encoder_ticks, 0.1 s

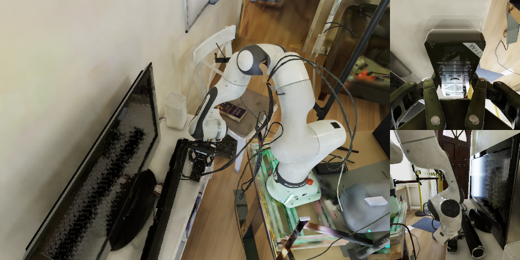R joints -76 53 27 -132 19 164 39, 210 342 18, -48 21 -85, -40 -92 0, 55. Camera -472 417 1223, 62 -5 -79, -8 -100 0
1183,2646,2352,544,2267,3916,2489,55

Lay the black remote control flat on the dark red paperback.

1137,2535,2381,487,2287,3850,2506,15
